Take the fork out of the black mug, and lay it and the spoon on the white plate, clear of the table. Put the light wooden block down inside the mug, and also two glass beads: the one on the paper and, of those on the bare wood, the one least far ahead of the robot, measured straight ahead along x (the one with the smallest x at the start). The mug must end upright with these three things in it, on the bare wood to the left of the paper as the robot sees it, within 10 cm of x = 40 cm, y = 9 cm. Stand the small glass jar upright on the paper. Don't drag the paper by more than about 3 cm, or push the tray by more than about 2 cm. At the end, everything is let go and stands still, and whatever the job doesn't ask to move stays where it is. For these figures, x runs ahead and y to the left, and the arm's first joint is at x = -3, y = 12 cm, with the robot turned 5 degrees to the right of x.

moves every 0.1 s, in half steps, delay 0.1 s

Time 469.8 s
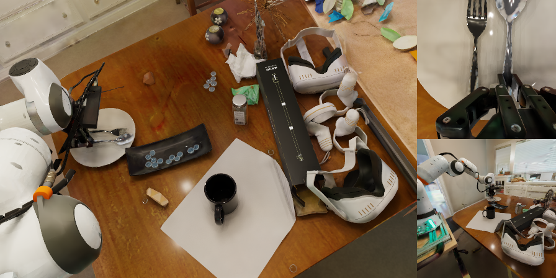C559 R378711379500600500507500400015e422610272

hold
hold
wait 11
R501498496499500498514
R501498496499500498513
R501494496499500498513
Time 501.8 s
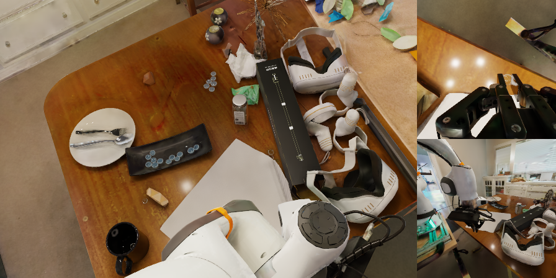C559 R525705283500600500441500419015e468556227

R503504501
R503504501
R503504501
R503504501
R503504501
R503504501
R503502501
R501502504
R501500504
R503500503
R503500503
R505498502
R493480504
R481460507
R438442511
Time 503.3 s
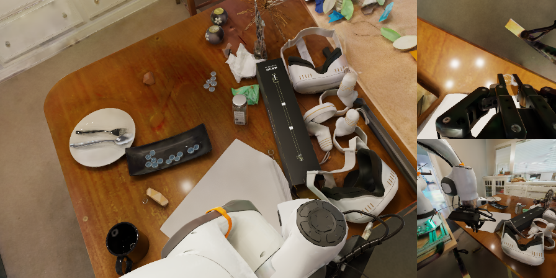C559 R525705284501600499442500419015e467555226

R395428513
R353426515506502504490
R324428512506502506490
R312434508507502508490
R311440504504502507490
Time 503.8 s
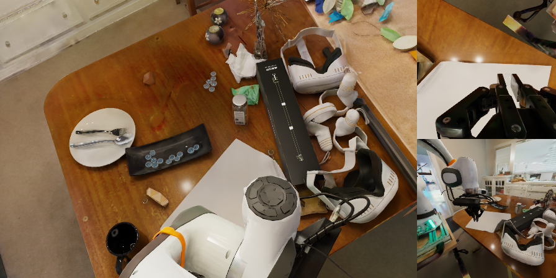C559 R504694290502600498441500419015e465552211

R315444503504500505490
R318448501
R323450502
R327452501
R329456502
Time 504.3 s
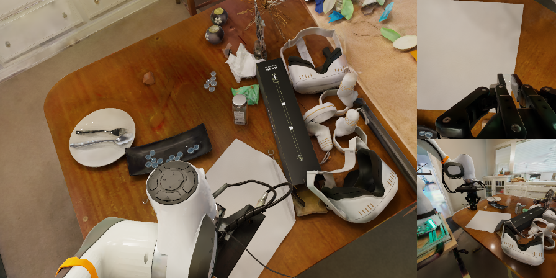C559 R471685294502600500442501419015e462551198

R329460502
R327468502
R329474506
R334500511
R340526515
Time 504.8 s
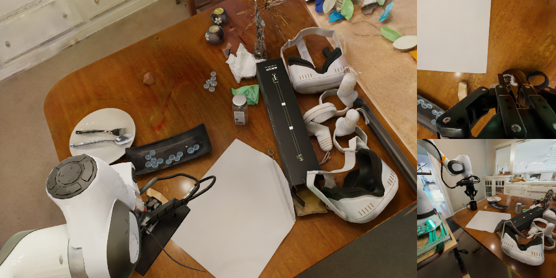C559 R442679296501600502442502418015e459550197

R382574513494504502490
R419612515
R460622514
R484614510
R493588509
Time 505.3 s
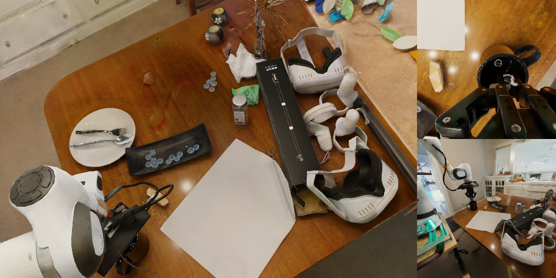C559 R423694297501600500442500419015e452551212

R493564509
R493542509
R492530507
R494518506
R493510504
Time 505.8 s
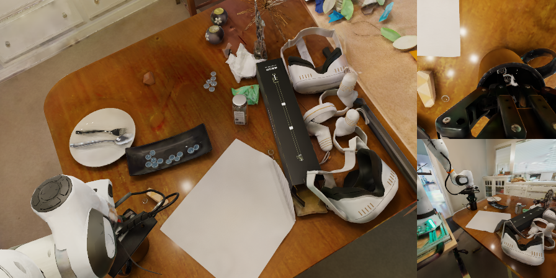C559 R423703298501600499441500419015e448553222

R493504504
R492502503
R494502502
R494502500
R496502499
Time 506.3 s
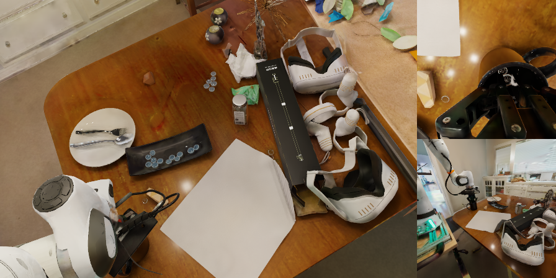C559 R423704298501600499440500420015e448554223

hold
hold
hold
hold
hold
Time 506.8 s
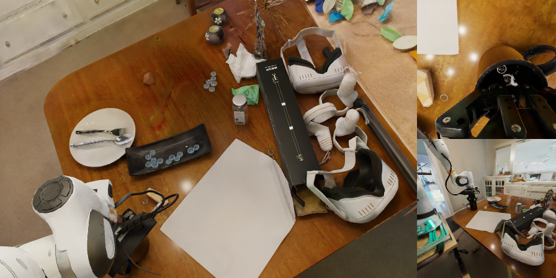C559 R422704298500600499441500419015e447554223

hold
hold
hold
hold
R502500499500500500514
R502500499500500500510
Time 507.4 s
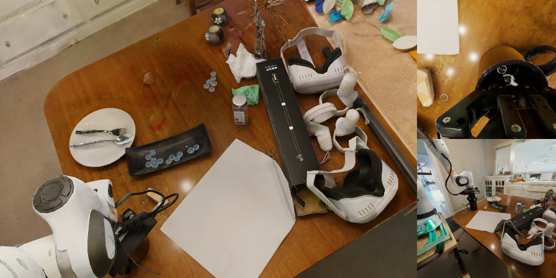C559 R422704298500600499441500419015e447554223

R502498499500500500510
hold
R501478496
R501454496
R502416499503500503500
